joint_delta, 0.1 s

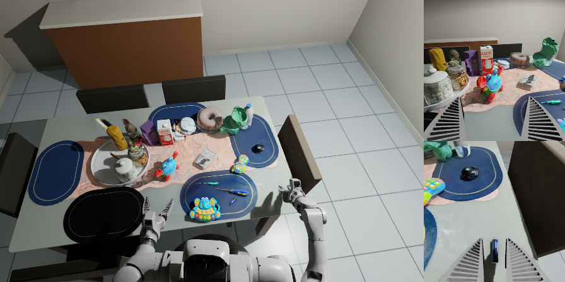R joints -68 -37 26 -127 46 -76 0, 487 -406 62, 64 5 -77, 8 -100 -1, 41. L joints 128 -3 -9 -162 -5 16 -5, 341 262 191, 93 0 -36, 0 -100 -1, 119. Camera -91 -25 1380, 56 3 -83, 4 -100 -1

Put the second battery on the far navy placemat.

R492501484516487528500501 L500500500500500500500499
